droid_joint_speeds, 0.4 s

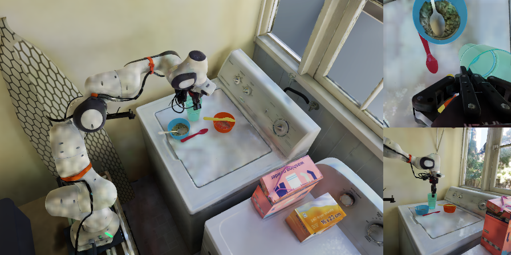R joints -106 -35 112 -91 36 105 15, 614 246 142, 2 6 -100, 27 96 6, 4. Camera 187 -542 1178, 27 53 -80, 89 -46 0

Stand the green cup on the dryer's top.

[0.06, 0.13, -0.19, 0.07, -0.10, -0.20, 0.00, 1.00]
